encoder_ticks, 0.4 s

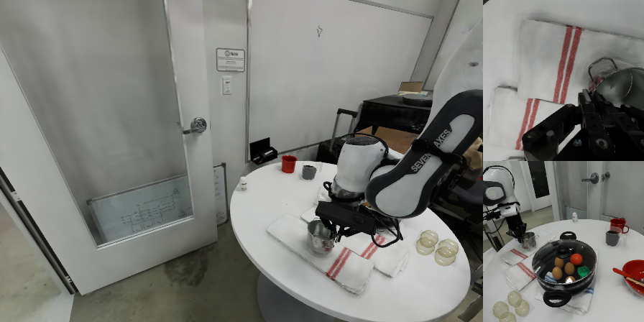R joints 26 52 -5 -115 6 164 90, 514 190 76, -3 -3 -100, 95 31 -4, 4. Camera 334 707 582, 72 -53 -45, -59 -81 1
2344,2637,1997,744,2119,3917,3067,4

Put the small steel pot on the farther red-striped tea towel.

2324,2662,2010,772,2116,3933,3048,0
